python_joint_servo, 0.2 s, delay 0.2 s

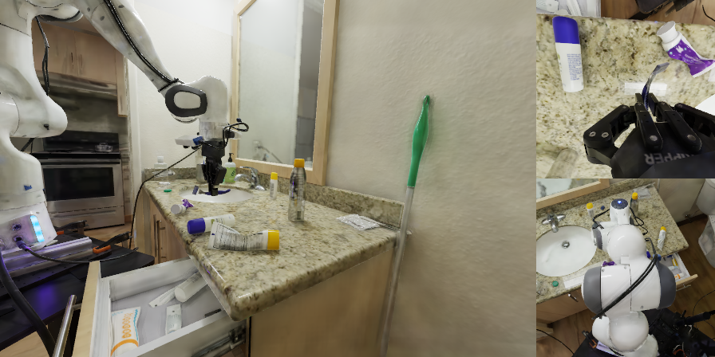R joints -81 6 29 -136 -3 140 -22, 390 317 78, -2 1 -100, -88 47 2, 13. Camera 819 -257 229, -38 92 -15, 92 38 4
arm.servo_j([-1.410, 0.105, 0.513, -2.365, -0.060, 2.448, -0.387])
arm.gripper.move(0.013)

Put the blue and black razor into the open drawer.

arm.servo_j([-1.559, -0.065, 0.385, -2.500, 0.168, 2.362, -0.824])
arm.gripper.move(0.000)
